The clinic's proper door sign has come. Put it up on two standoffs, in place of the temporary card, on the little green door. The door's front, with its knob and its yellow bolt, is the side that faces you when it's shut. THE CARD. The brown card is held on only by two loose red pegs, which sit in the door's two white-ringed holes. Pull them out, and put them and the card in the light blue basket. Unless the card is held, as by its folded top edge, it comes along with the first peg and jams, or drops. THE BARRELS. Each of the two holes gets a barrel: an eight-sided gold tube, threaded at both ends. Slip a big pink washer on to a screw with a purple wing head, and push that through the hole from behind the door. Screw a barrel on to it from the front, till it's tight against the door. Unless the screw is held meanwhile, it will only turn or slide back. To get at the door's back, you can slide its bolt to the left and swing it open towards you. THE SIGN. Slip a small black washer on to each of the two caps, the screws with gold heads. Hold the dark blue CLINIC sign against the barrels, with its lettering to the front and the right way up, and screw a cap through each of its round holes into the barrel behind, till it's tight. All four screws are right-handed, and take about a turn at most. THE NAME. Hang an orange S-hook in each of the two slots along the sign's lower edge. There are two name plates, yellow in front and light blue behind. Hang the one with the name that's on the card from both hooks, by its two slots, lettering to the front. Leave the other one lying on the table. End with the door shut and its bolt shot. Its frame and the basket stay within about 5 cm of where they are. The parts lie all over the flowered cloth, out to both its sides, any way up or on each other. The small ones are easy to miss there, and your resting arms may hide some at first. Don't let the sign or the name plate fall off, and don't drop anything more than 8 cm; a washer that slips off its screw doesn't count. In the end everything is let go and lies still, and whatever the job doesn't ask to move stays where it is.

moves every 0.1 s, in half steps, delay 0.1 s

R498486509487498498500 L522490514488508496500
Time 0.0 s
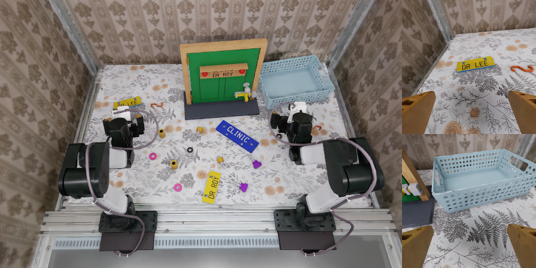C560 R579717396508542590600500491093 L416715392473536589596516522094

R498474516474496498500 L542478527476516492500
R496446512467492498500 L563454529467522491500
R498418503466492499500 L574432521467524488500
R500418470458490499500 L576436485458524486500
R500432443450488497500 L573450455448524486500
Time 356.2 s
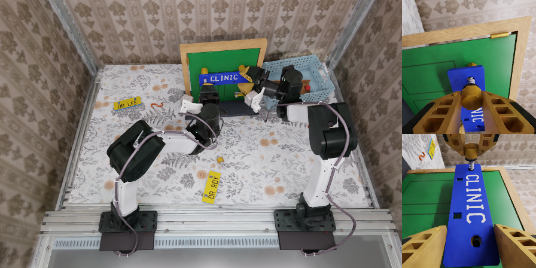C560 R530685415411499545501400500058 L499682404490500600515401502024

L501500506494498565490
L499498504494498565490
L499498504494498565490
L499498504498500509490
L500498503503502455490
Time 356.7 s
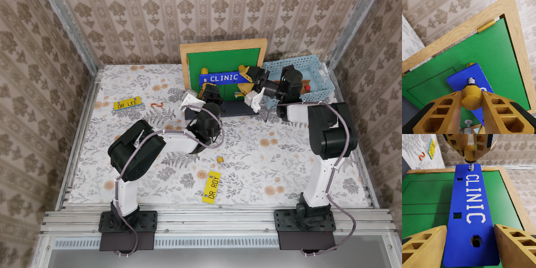C560 R530685415411499545501400500058 L499683405490500599547412505024

L500498503508502412490
L502498501512502387490
L500498500513502375490
L500498500514502368490
L500498500510502403490
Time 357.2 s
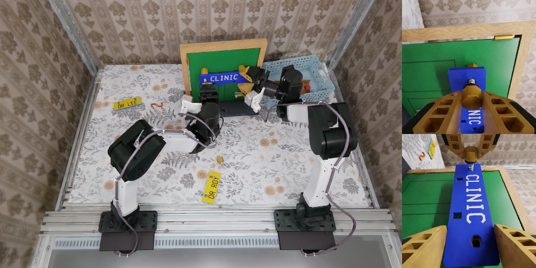C560 R530685415411499545501400500058 L500683405490500600496400500024

L500498500505500439490
L500500500503500470490
L500500500502500484490
L500498500502500491490
hold
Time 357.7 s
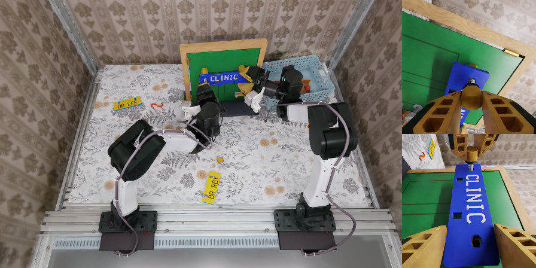C560 R530685415411499545501400500058 L500682405491500600464407497024

hold
L503498500
L504498498
L504496498
L503496500
L503494500
L503494500
L504494501
L504494501
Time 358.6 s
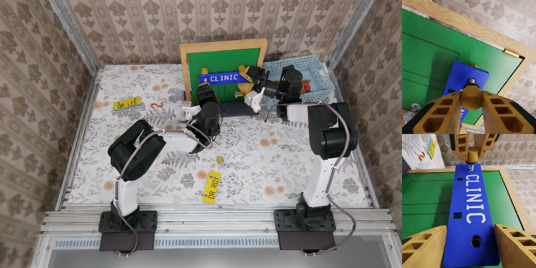C560 R530685415411499545501400500058 L500682406491500600462408497024

L504492498
L504494498
L504494498
L503492500
L501494498
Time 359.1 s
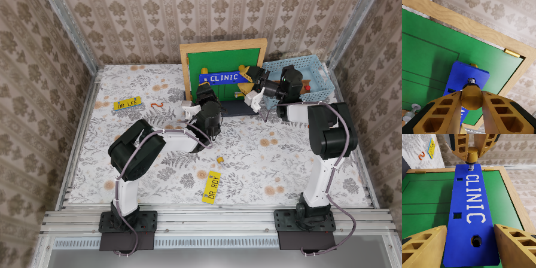C560 R530684416411499545501400500058 L500682406490501600462407497024

L501494498
L501494498
L498494499
L497494500
L497496500
L498496499
L500496500
L500496500
L498496499
L500496500
L498496499
L498496499
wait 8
L499496502498500516490
L498496503496500532490
L498496503495500546490
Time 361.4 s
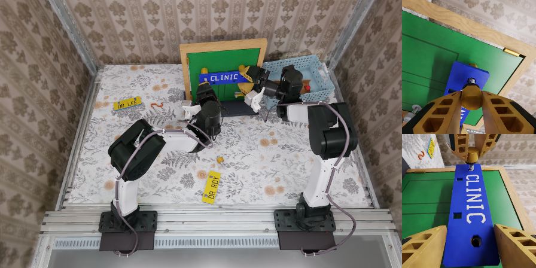C560 R530684416411499545501400500058 L500682406490501600466406497024

L499496504495500554490
L500496503495500556490
L501494506494500558490
L501494506494500558490
L501494506494500558490
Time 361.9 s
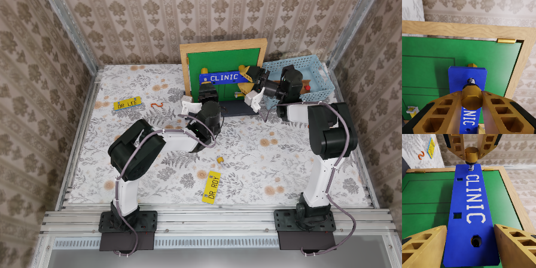C560 R530684416411499545501400500058 L500682406490500599496400500024

L502494507494500558490
L501494508493500560490
L503494510495500561490
L503494510495500561490
L503494510495500561490
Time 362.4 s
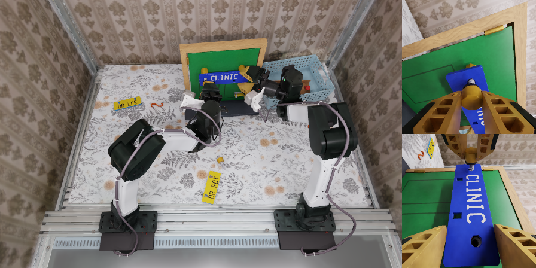C560 R530684416411499545501400500058 L500682406489500599528404503024

L502494511493500560490
L503494512494500558490
L503494512494500558490
L503494510501502498490
R498504499 L503496510508504439490
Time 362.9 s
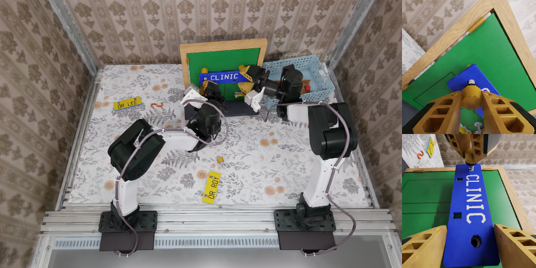C560 R530684416411499546501400499058 L499682407489500599561421507024

R498504499 L503496510512504390490
R498504499 L503496510515504362490
R500504500 L501496508518504349490
L501496508517504343490
L501496508513504382490
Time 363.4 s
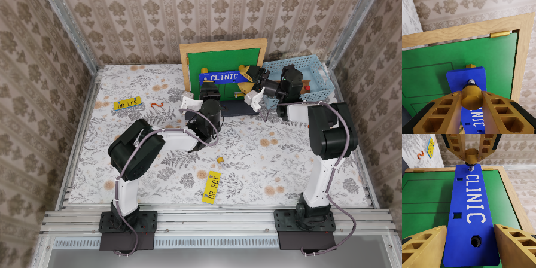C560 R530684416411499546501400499058 L500682407490501599513401502024

L501498508509502424490
L501498508507502458490
L501498508504502475490
L504498508503502482490
L504498508502502487490
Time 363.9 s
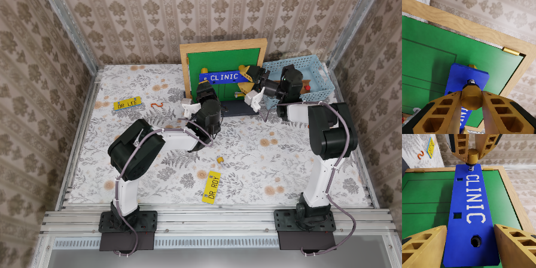C560 R530684416411499546501400500058 L500681407490501599468405498024

L502498507502502491490
L504498508
L502498507
L502498507
L502498507
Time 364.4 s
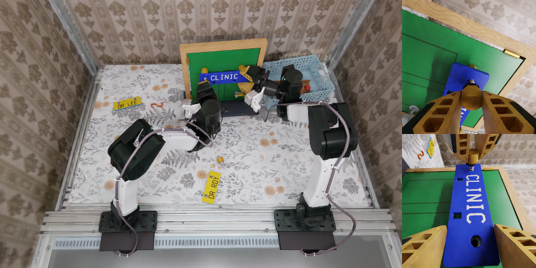C560 R530684416411499546501400500058 L500681407490501599462408497024

L503498502
L503498500
L504498495
L503498492
L503498492
L503498492
L503500492
L503498492
L503500492
L503500492
L500500493
L499500494
L498500496
L496500495
L495500496
L497500498
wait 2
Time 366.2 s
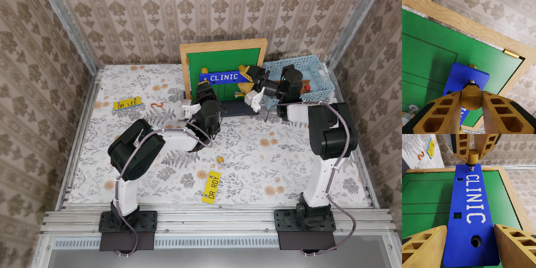C560 R530684416411499545501400500058 L500681407490500600462408497024

hold
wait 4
L497500500498498519490
L496500502497498535490
L496500502495498546490
L499500502493498552490
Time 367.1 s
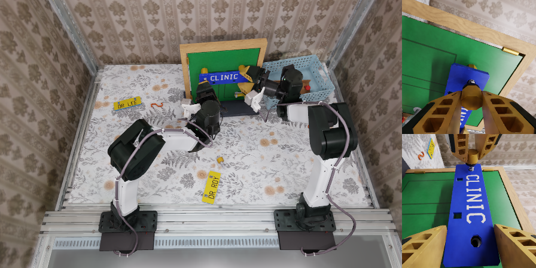C560 R530684415411499545501400500058 L500681407490500600468405497024

L500500503494498555490
L500498503494498558490
L500498503493498560490
L502498504493498560490
L501498506493498560490
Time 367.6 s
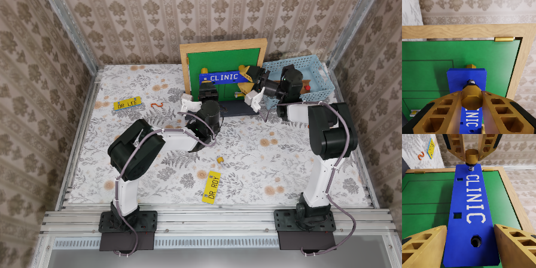C560 R530684415411499545501400500058 L499682407490500600503400501024

L501498506493498560490
L502496507495498561490
L502496507495498561490
L502496507495498561490
L504496508493498560490
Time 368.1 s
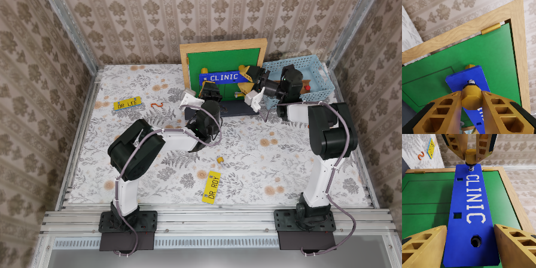C560 R530684415411499545501400500058 L499682407490500599538408504024

L504496508494498558490
L504496511494498558490
L504496511500500500490
L504496508507500440490
L504496508511502391490
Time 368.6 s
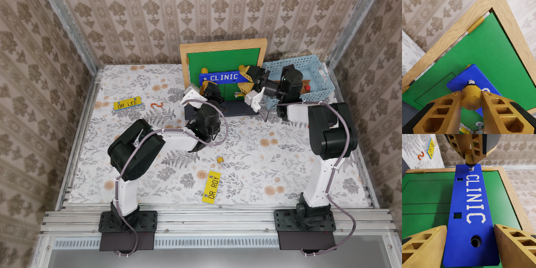C560 R530684415411499545501400500058 L499682407490500599559419506024

L503496510514502364490
L503496510515502349490
L503498510515502342490
L503498510513500382490
L503498510506500425490
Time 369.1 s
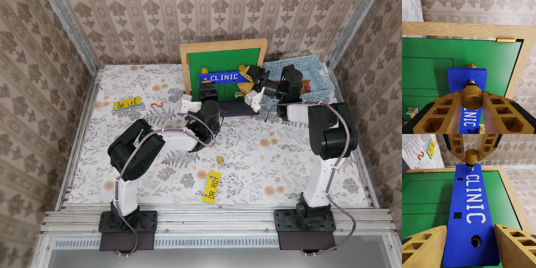C560 R530684415411499545501400500058 L500682407491500600487401499024

L503498510504500458490
L503498510502500477490
L503498510501498486490
L503500510500498490490
L503498510499498494490
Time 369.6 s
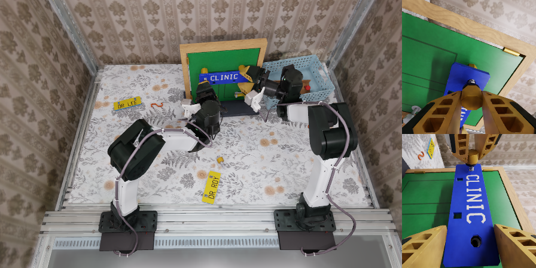C560 R530684415411499545501400500058 L500681407491500600464407497024

L504500508
L502500507
L504498505
L504498505
L504500505
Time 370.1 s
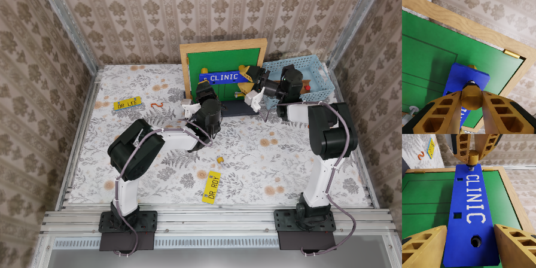C560 R530684416411499545501400500058 L500681407490501599463407497024

L505498504
L503500500
L504500495
L503500490
L502502487
L502502487
L498500489
L497502490
L497502490
L497502490
L497502490
L497502490
L497500490
L497502490
L498502493
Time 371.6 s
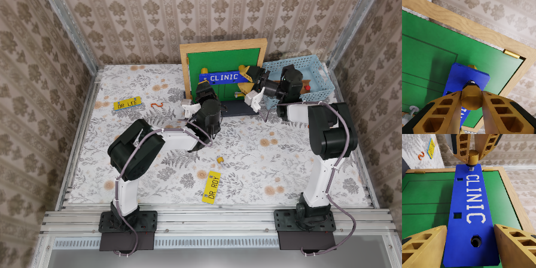C560 R530684415411499545501400500058 L500681407490501599462407497024

L498500496
L498500496
hold
hold
hold
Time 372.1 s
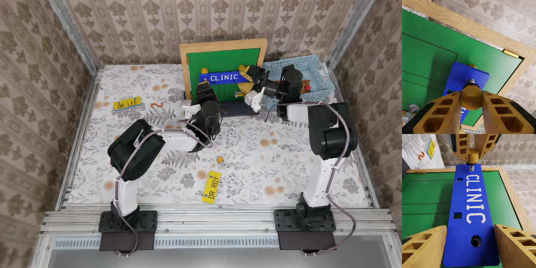C560 R530684415411499545501400500058 L500681406490500600462408497024

hold
hold
L496500502497500518490
L495500504497498535490
L496500505495498546490
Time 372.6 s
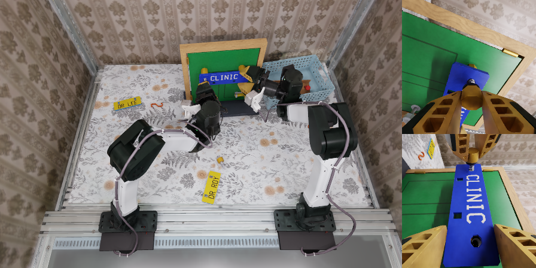C560 R530684415411499545501400500058 L500681406490500600465406497024

L498500506495498554490
L497500508494498555490
L497498508494498558490
L498498509494498558490
L497498510494498558490
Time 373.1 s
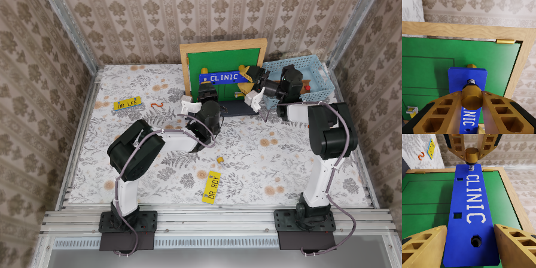C560 R530684415411499545501400500058 L499682406490500599497400500024

L497498510494498558490
L499498512494498558490
L500496510494500558490
L502496511493500560490
L500496513493500560490
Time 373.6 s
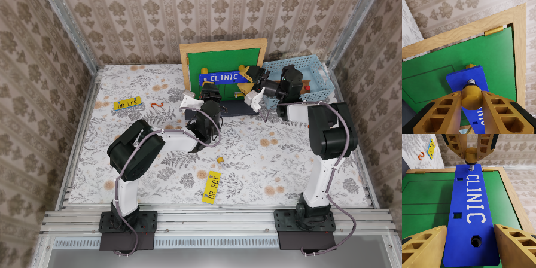C560 R530684415411499545501400500058 L499682406490500599531405504024

L503496512495500561490
L503496512495500561490
L505494514494500558490
L505494514501500498490
L505496514508502439490
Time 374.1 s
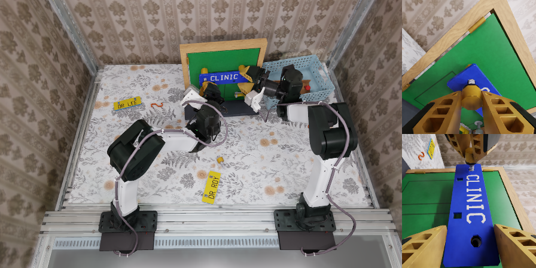C560 R530684415411499545501400500058 L499682406490500599561421507024

L505494514512502390490
L505496514515504362490
L505496514516504348490
L505496514518504342490
L505496514513502382490
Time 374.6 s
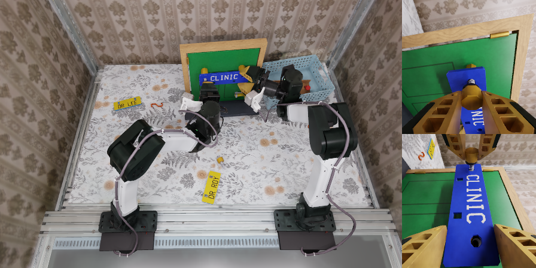C560 R530684415411499545501400500058 L499682406490501599504400501024

L503496512509502424490
L505498514505502459490
L505498514504502475490
L505498514502502484490
L505498514501500488490
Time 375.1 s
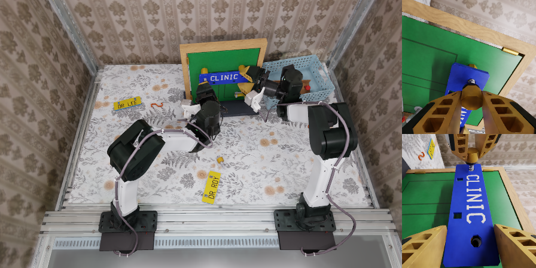C560 R530684415411499545501400500058 L500682406490501600467406497024

L503498512500500493490
L503498512
L503500510
L501500508
L502502507
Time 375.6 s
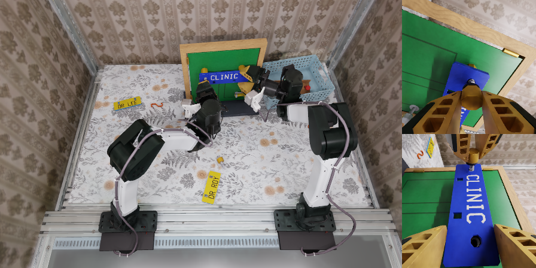C560 R530684416411499546501400499058 L500681407490501599463407497024

L502502507
L503502502
L503502500
L502502497
L502502494
L502502494
L502502494
L502502494
L502502494
L502502494
L502502494
L499502494
L498502496
L498502496
L498502496
L498502496
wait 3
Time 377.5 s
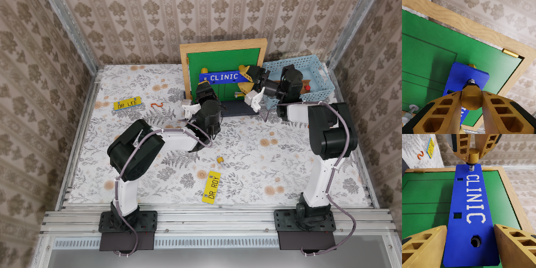C560 R530684416411499545501400499058 L500681406490501600462408497024

hold
hold
L496500502500500517490
L496500505498498533490
L498500503495498546490
L500498503493498552490
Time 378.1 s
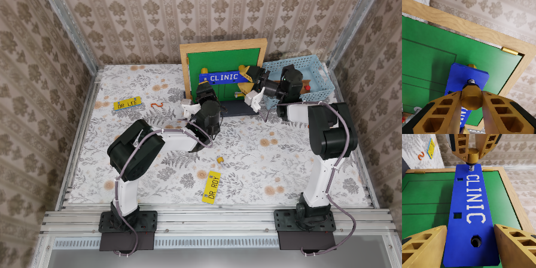C560 R530684415411499545501400500058 L500681406490501600471404498024

L502500504494500555490
L501498506494498558490
L501498506494498558490
L502498507493500560490
L502498507494500558490
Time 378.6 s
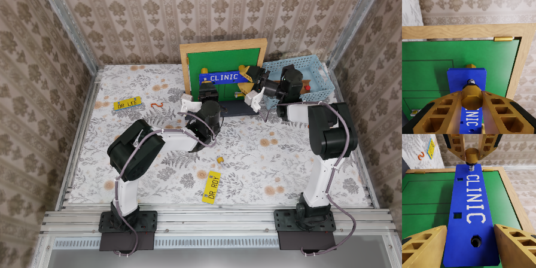C560 R530684415411499545501400500058 L499682406490500600504400501024

L504498508493500560490
L504498508493500560490
L503498510493500560490
L503498510493500560490
L504496511493498560490
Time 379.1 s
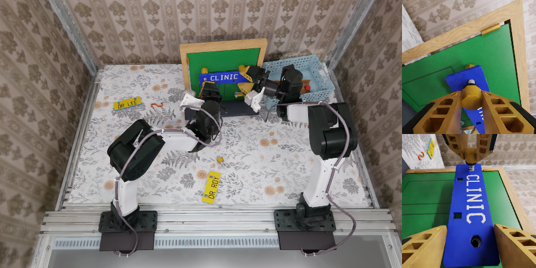C560 R530684415411499545501400500058 L499682406490500599538407504024

L504496511495498561490
L503496512495500561490
L503496512500500500490
L504494511508502439490
L504494511512502390490
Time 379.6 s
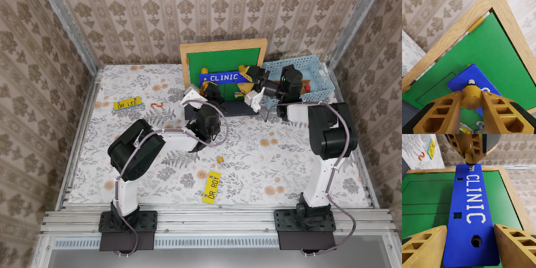C560 R530684415411499545501400500058 L499682406489500599562422507024

L504496511515502362490
L504496511515502349490
L504496511517502343490
L504496511513502382490
L504498511508502426490
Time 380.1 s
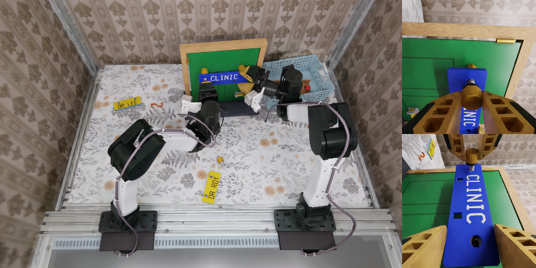C560 R530684415411499545501400501058 L500682406490500599487401499024

L504498511504502458490
L504498511502500477490
L504498511501500486490
L503498512500500490490
L504498511
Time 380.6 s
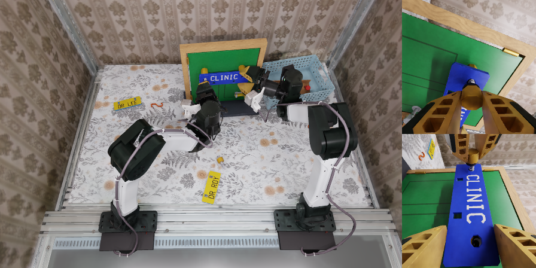C560 R530684415411499545501400501058 L500682407490500600464407497024

L503498510
L502498507
L502498504
hold
hold
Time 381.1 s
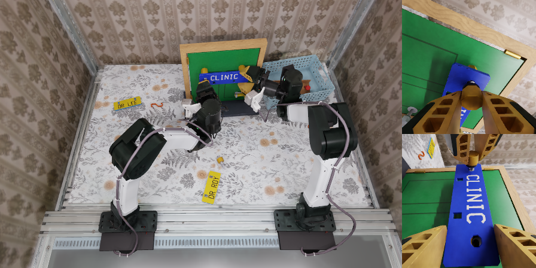C560 R530684416411499546501400500058 L500682408489500599462408496024

hold
hold
L503498500494502548490
L502498501490500594490
L502498501486500632490
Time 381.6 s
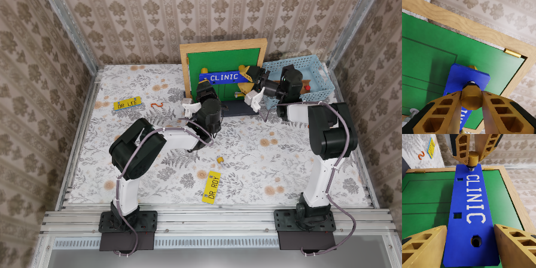C560 R530684416411499546501400500058 L500682408489501599465406497024

L503498500484500652490
L503498500484500662490
L503496500483498667490
L503496500482498668490
L503494502483498670490
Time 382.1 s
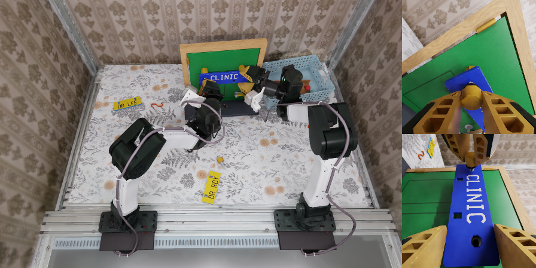C560 R530684416411499546501400500058 L499682408489501599555417507024

L503494502483498670490
L504494501483500670490
L506494502483500670490
L506494502483500670490
L506494502485500668490
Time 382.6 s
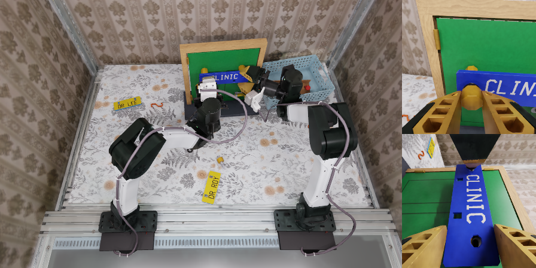C560 R530684416411499546501400500058 L498682409488500599599504511024

L506494502485500668490
L509494502483500667490
L509494502484500665490
L509496502484500665490
L509496502484502665490
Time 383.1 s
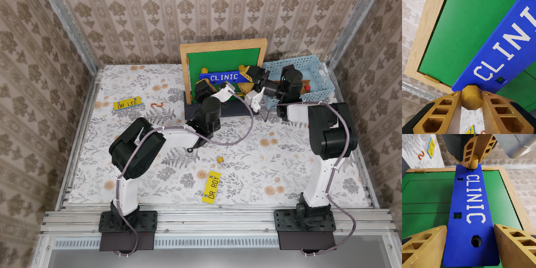C560 R530684416411499545501400500058 L498681409489500599549587505024

L509496502486502646490
L510498500488502626490
L510498500493502597490
L510498500494502575490
L510500500497502548490
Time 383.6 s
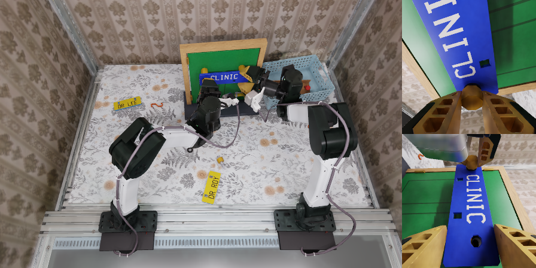C560 R530684416411499545501400500058 L498681410489500599471596496024

L510500500500502527490
L510500500500504513490
L510500500502504504490
L510500500
L510500500
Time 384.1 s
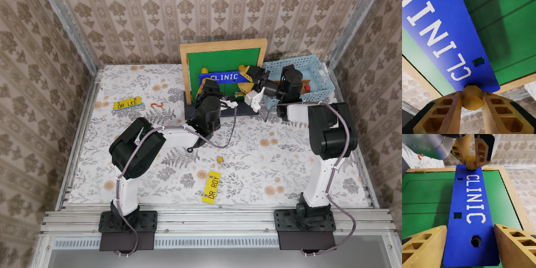C560 R530684416411499545501400500058 L498681410489500599456590495024

L510500500
L510500500
L507500500502502497524
L504500501501504498524
L502500501501502498520
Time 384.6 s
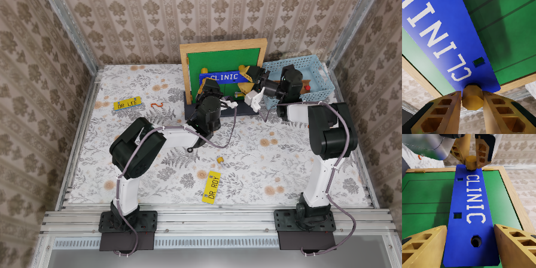C560 R530684416411499545501400500058 L498681410489500599455589495026

L491512498
L488518499
L488518499
L488518499501498458500
L488518499506500415500
L490518497510500376500
